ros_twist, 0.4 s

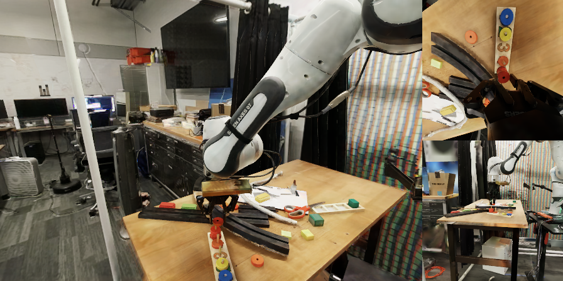R 547 28 84, 1 0 -100, 59 80 0, 36. Camera 130 459 508, 69 -68 -24, -70 -71 -2

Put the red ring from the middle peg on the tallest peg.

twist: {linear: {x: 0.001, y: -0.001, z: 0.002}, angular: {x: 0.00, y: 0.00, z: 0.00}}
gripper: {position: 0.000}
